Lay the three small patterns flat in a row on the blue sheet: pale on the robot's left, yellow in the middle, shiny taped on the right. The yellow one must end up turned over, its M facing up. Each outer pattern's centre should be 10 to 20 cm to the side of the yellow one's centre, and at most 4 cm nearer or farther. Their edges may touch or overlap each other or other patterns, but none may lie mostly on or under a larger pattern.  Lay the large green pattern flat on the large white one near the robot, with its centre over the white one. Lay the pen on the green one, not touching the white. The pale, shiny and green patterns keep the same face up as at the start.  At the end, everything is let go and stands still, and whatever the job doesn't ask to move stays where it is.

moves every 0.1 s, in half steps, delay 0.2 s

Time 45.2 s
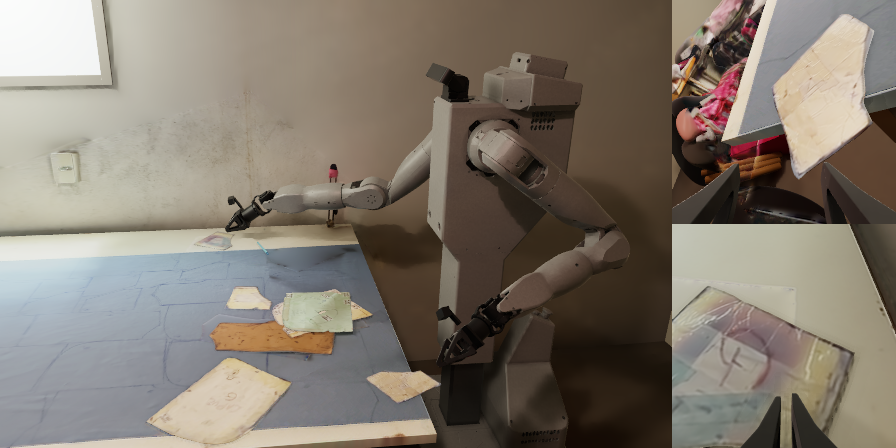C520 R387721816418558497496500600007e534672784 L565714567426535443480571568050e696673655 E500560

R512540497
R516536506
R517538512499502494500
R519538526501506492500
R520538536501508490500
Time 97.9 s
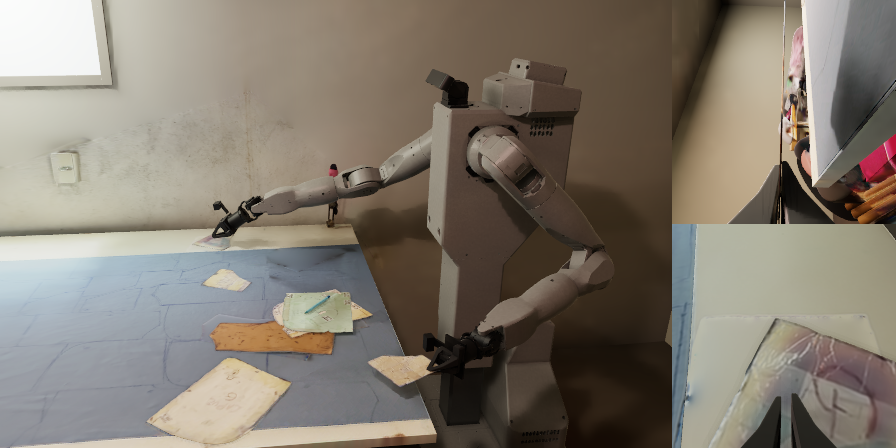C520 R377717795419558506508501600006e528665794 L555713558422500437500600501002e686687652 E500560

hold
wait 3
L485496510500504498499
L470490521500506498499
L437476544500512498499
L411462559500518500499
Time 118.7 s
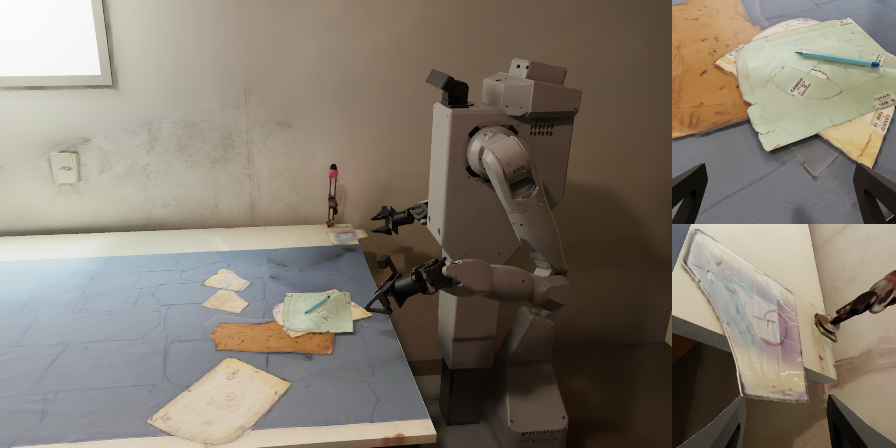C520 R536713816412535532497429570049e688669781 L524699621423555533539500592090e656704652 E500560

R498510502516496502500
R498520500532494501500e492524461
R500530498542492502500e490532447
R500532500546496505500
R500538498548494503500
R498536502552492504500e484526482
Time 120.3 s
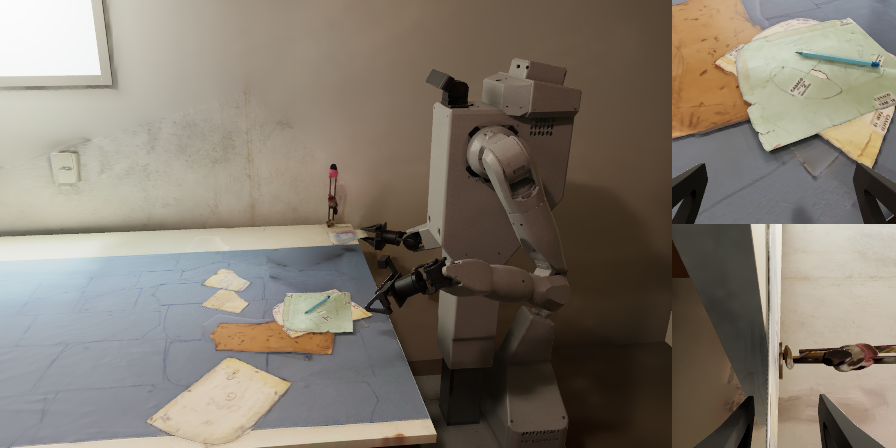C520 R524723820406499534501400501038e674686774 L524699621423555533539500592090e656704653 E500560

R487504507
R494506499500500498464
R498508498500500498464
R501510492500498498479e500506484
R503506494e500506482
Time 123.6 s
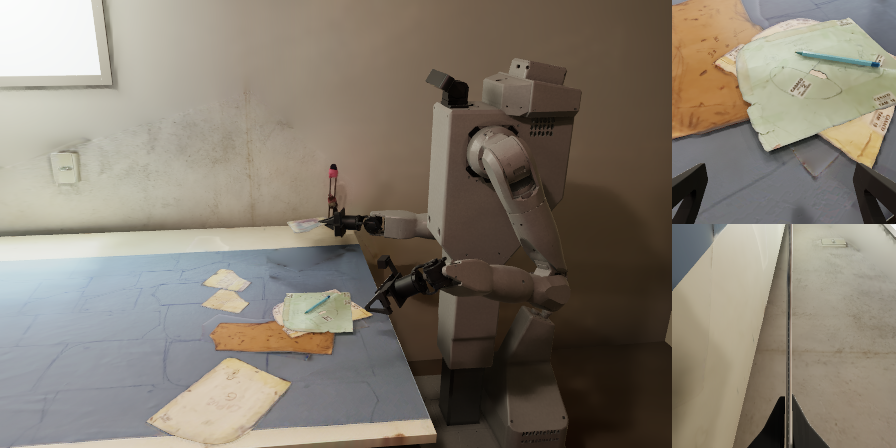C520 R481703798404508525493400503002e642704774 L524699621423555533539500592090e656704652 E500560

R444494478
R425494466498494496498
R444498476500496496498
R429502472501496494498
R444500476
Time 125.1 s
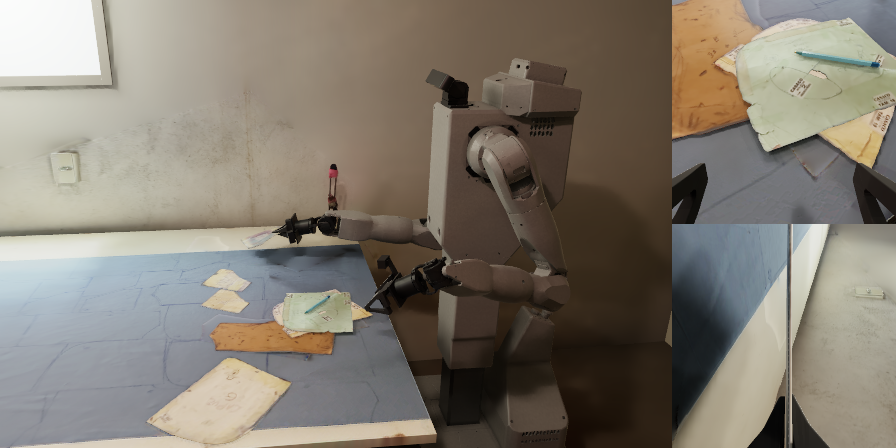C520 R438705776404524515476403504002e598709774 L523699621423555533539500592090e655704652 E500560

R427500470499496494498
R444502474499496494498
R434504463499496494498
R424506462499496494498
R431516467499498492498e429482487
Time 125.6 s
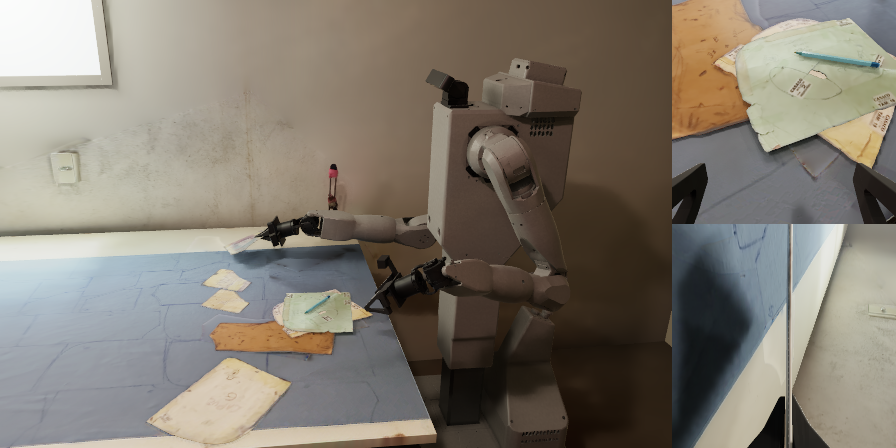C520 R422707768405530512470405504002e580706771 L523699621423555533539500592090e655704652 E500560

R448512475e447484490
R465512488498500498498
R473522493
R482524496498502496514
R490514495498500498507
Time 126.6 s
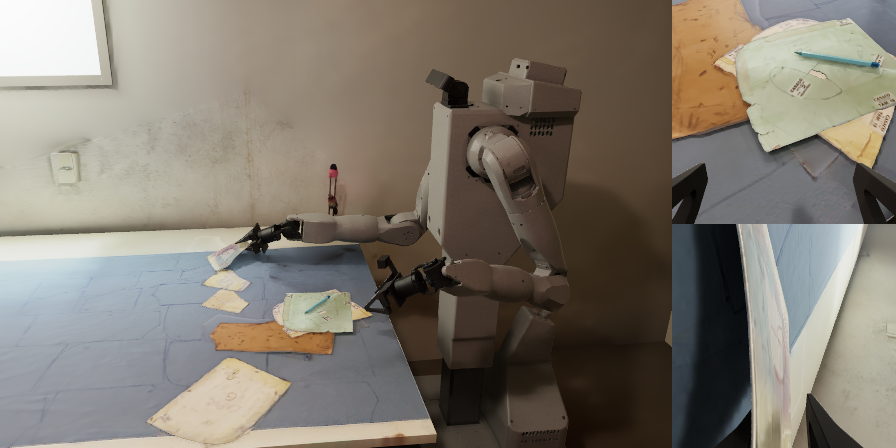C520 R407713760408538510462408503029e565701766 L523699621423555533539500592090e655704652 E500560

R498508502498502484520
R510506501497500488518
R524506502499500490509
R542504500499500494505
R556502502
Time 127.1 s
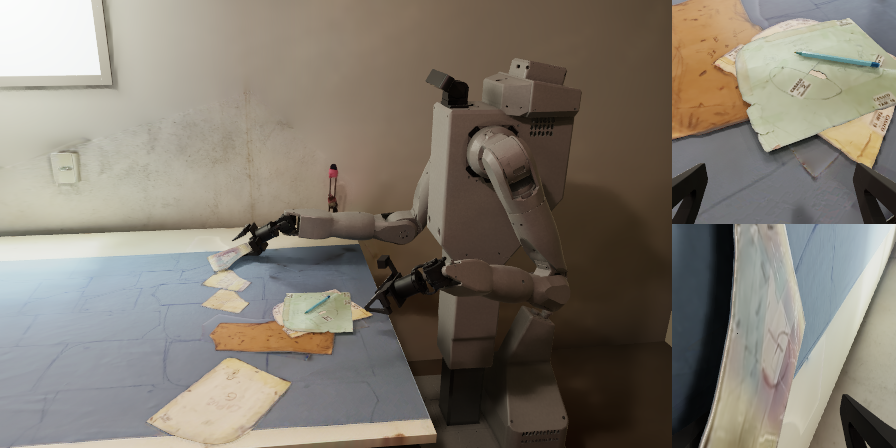C520 R407714759414550509451413505065e561700766 L523699621423555533539500592090e655704652 E500560

R556486502
R552474501
R534464504
R519462506
R509480507
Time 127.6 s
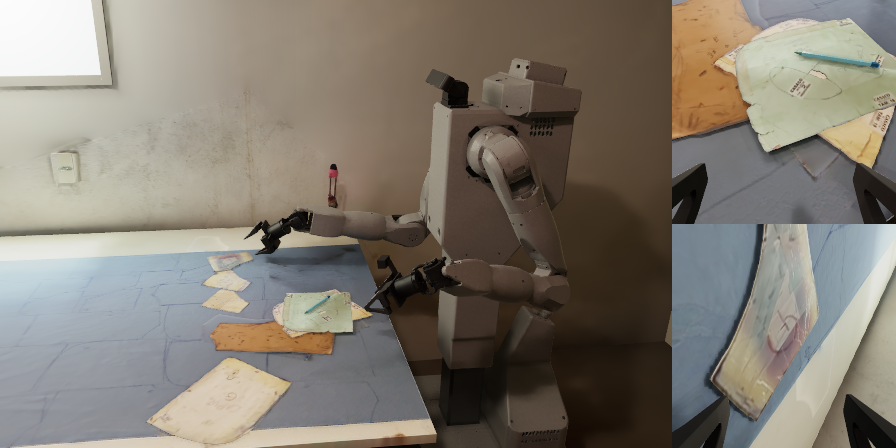C520 R419712757416553507447415506069e571704768 L523699621423555533539500592090e655704652 E500560

R503498506
R501504506
R501506508
R501506508
R501504506
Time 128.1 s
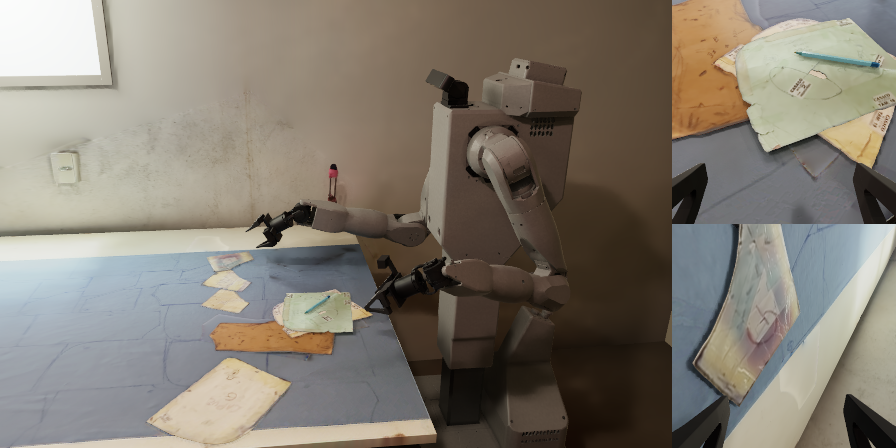C520 R421705756415551507449414506069e571704769 L523699621423555533539500592090e655704652 E500560

R501506506
R500506504
R500504502
hold
hold
hold
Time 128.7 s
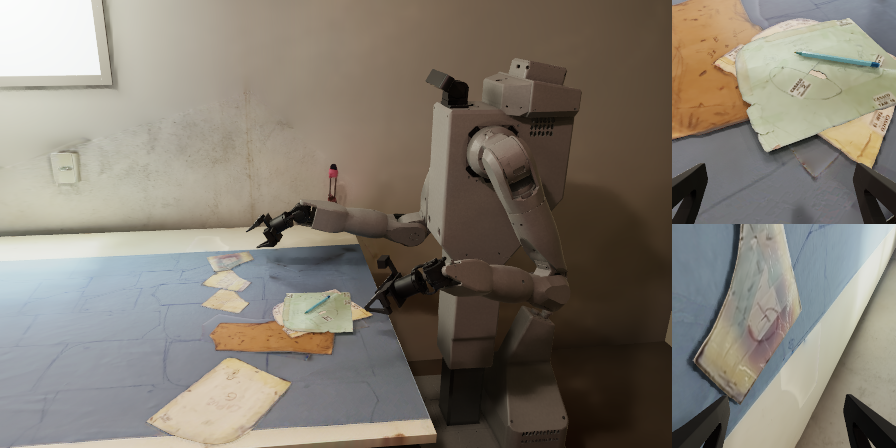C520 R421705757415552508449414506069e572704770 L523699621423555533539500592090e655704652 E500560

R514498503
R525492507
R555482516500500500507
R574472524500500500507
R587466529502500500510
R592470528502500500507
R590470526500500500510
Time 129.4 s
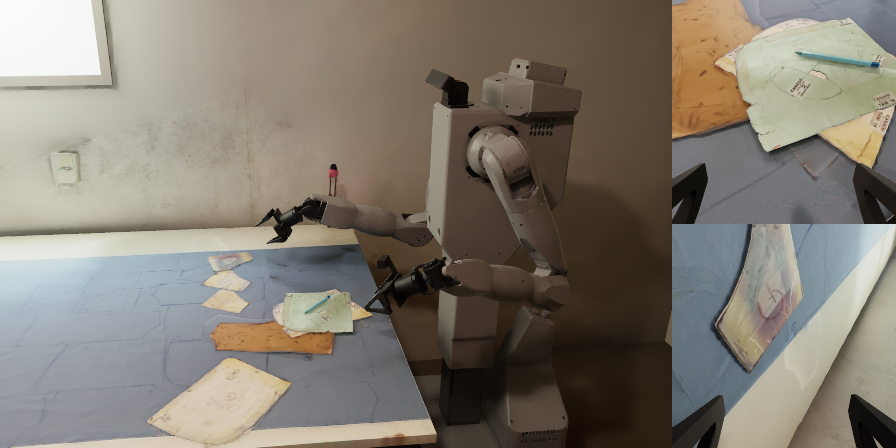C520 R430701760415552508448415506075e578706773 L523699621423555533539500592090e655704652 E500560

R588470525500500500507
R564480519500498500505e550502537
R543488511e535500530
R521498506
R506500501
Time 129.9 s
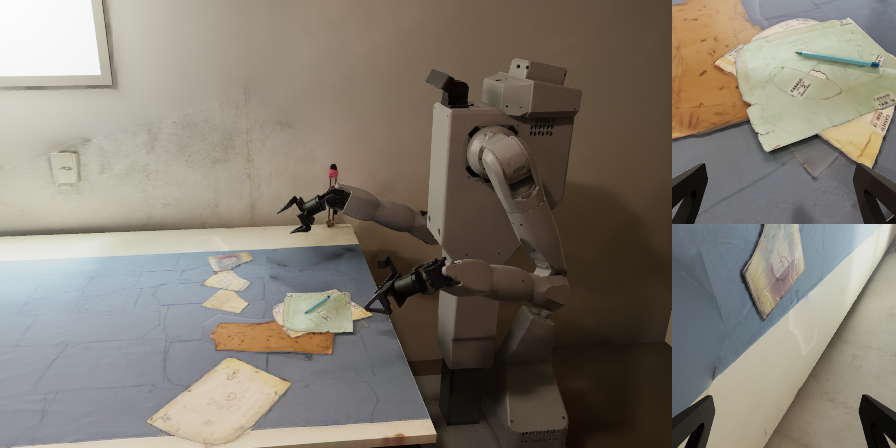C520 R452692767415552508448414505088e595707782 L523699621423555533539500592090e655704652 E500560

hold
R500502496
R500502496
R500502496
hold
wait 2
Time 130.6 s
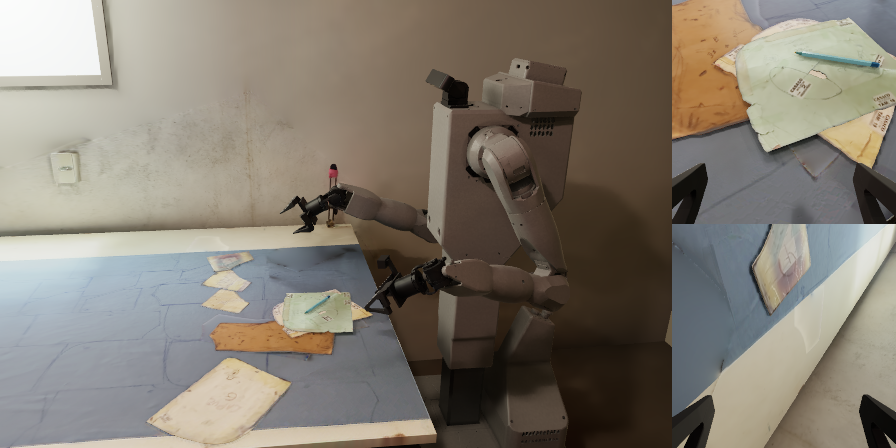C520 R453693768415553508448415505088e597707785 L523699621423555533539500592090e655704652 E500560

hold
hold
hold
hold
hold
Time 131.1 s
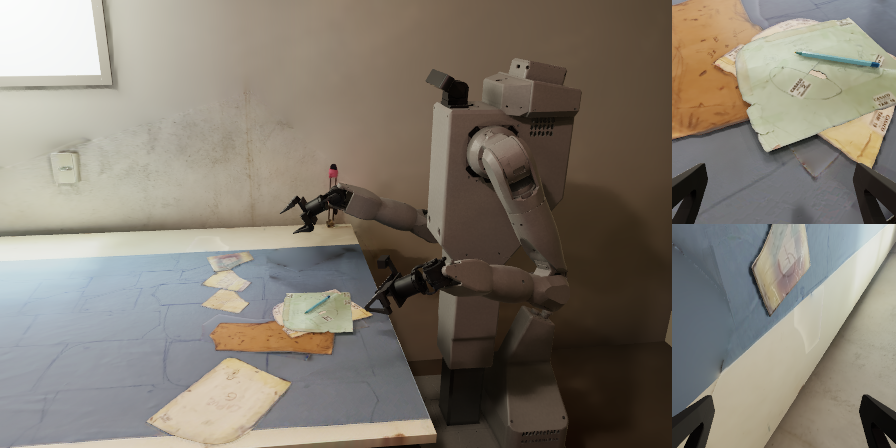C520 R453693768415553508448415505088e597707785 L523699621423555533539500592090e655704652 E500560

hold
hold
hold
hold
hold
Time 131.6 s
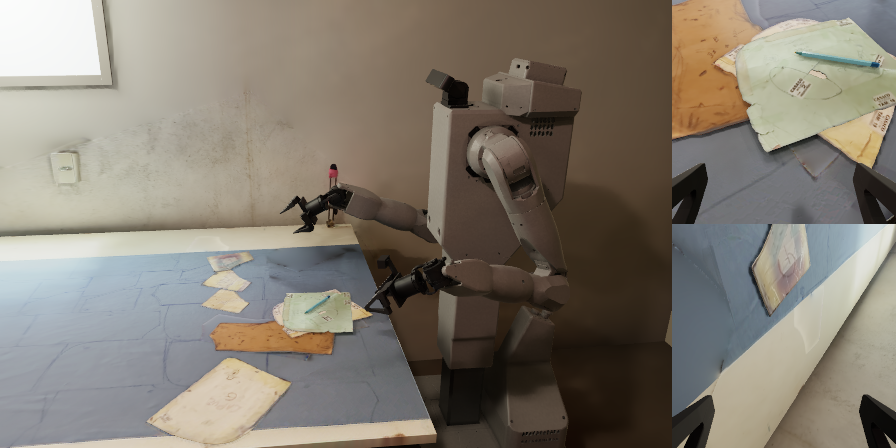C520 R453693768415553508448415505088e597707785 L523699621423555533539500592090e655704652 E500560

done
